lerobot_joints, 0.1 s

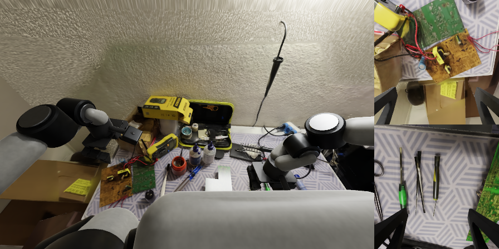R joints -74 76 -100 -127 -47 -36 -52, 233 -182 118, -15 1 -99, 1 100 1, 70. L joints 59 83 93 -147 12 17 -100, 331 299 199, 1 1 -100, -98 19 -1, 89. Torso joints 667. Base. Camera 63 64 592, 69 0 -72, -1 -100 0
{"right_j1.pos": -73.9, "right_j2.pos": 75.8, "right_j3.pos": -99.8, "right_j4.pos": -127.2, "right_j5.pos": -47.0, "right_j6.pos": -36.3, "right_j7.pos": -51.7, "right_grip.pos": 78, "left_j1.pos": 59.2, "left_j2.pos": 83.1, "left_j3.pos": 92.9, "left_j4.pos": -146.9, "left_j5.pos": 11.7, "left_j6.pos": 17.4, "left_j7.pos": -99.5, "left_grip.pos": 99, "t1.pos": 667.3, "forward.pos": 0.0, "left.pos": 0.0, "turn_left.pos": 0.0}

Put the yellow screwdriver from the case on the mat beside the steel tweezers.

{"right_j1.pos": -79.4, "right_j2.pos": 79.8, "right_j3.pos": -98.0, "right_j4.pos": -130.2, "right_j5.pos": -41.3, "right_j6.pos": -40.1, "right_j7.pos": -54.9, "right_grip.pos": 100, "left_j1.pos": 59.2, "left_j2.pos": 83.1, "left_j3.pos": 92.9, "left_j4.pos": -146.9, "left_j5.pos": 11.7, "left_j6.pos": 17.4, "left_j7.pos": -99.5, "left_grip.pos": 99, "t1.pos": 667.4, "forward.pos": 0.0, "left.pos": 0.0, "turn_left.pos": 0.0}
